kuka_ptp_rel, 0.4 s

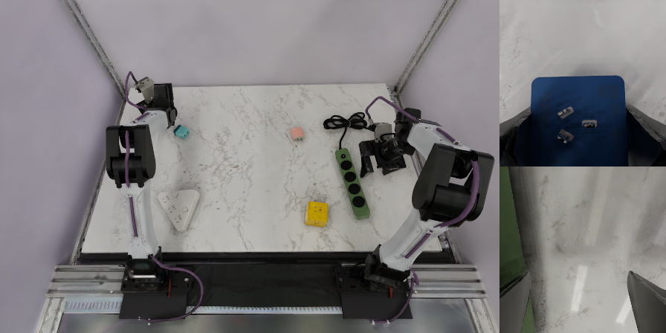R joints -17 107 72 -46 -11 -24, 335 -376 39, 22 16 -96, 18 -98 -12, 79. L joints 1 136 100 -2 -35 -24, 592 403 42, 62 59 -52, 69 -73 -1, 61. Camera -111 15 855, 50 3 -87, 1 -100 -3

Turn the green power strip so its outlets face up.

R: PTP_REL {A1 2.36, A2 0.21, A3 4.71, A4 -4.09, A5 0.43, A6 2.47}
R: GRIP(79.4)
L: GRIP(21.0)
